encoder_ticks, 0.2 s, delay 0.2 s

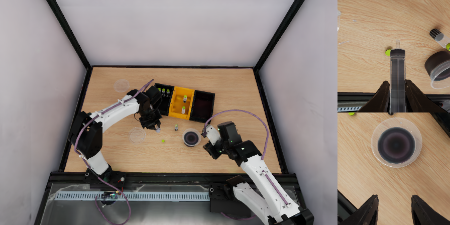R joints 28 51 42 -52 -11 -19, 179 -174 142, 33 39 -86, 76 -65 -1, 35. L joints -31 99 76 -61 20 -64, 253 79 119, -9 -33 -94, 53 -82 24, 15. Camera -133 -22 968, 49 5 -87, 11 -99 0
2366,2627,2520,1454,1919,1836,35,1694,3171,2910,1354,2271,1316,15

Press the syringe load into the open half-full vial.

2361,2619,2540,1465,1906,1831,36,1649,3021,2684,1527,2022,1431,0
